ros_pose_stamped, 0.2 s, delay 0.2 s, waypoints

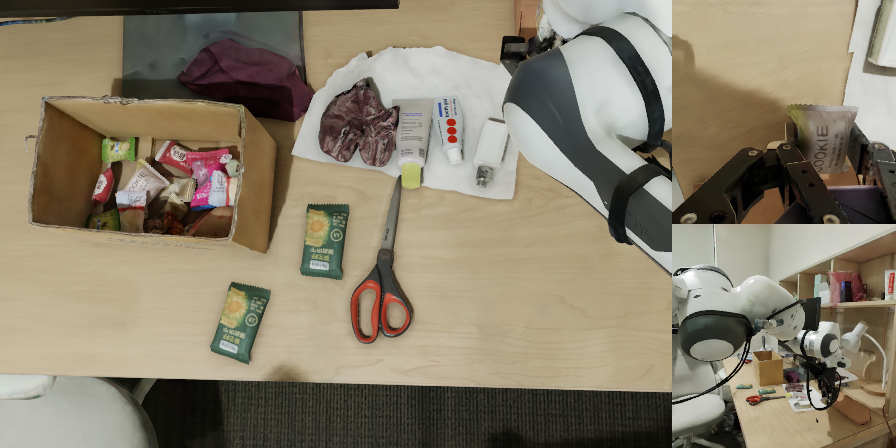R 754 -46 51, 3 0 -100, 29 96 1, 39. Camera 469 132 868, 19 12 -97, -14 -98 -15
pose: {position: {x: 0.7536, y: -0.0459, z: 0.0513}, orientation: {x: 0.145, y: 0.989, z: 0.001, w: 0.016}}
gripper: {position: 0.0393}

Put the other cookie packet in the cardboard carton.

pose: {position: {x: 0.7427, y: 0.0084, z: 0.1117}, orientation: {x: 0.149, y: 0.988, z: 0.026, w: 0.027}}
gripper: {position: 0.0400}
